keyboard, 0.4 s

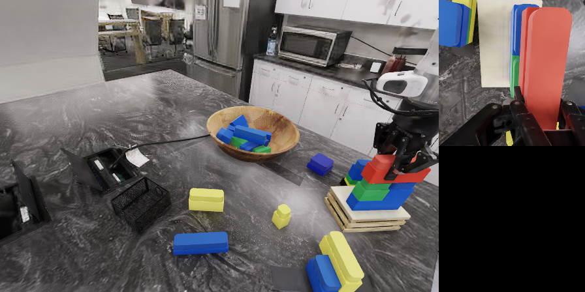R 390 303 354, 2 100 -1, 7 -1 -100, 32. Camera 496, 3 58 81, 100 -5 0

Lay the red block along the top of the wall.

> x32
